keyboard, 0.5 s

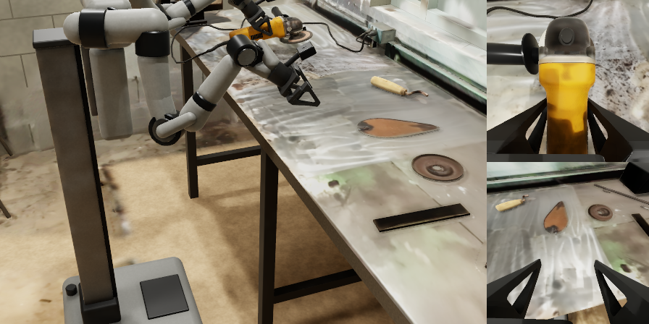R 180 638 1401, 80 59 10, 12 0 -99, 89. L 92 696 2110, 62 77 11, 20 -2 -98, 59. Base. Camera 786, 0 52 86, 100 0 0

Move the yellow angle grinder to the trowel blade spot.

R> x1 L> a40 f11 w66 j1 x41 B 0 0 0.3
